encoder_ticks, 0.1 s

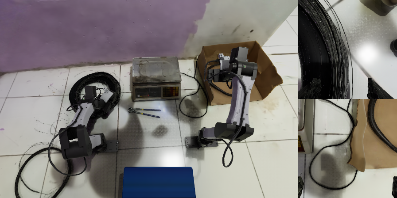R joints -14 77 99 -84 -6 -13, 276 -357 312, 48 -1 -88, 0 -100 1, 94. L joints 5 69 36 -32 26 39, 265 258 81, 42 -40 -81, -66 -75 3, 50. Camera -193 32 992, 46 -2 -89, -5 -100 0
1887,2927,3178,1092,1980,1898,94,2105,2830,2458,1688,2341,2497,50

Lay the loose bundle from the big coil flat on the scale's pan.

1887,2927,3178,1092,1980,1898,94,2089,2862,2447,1739,2308,2467,50
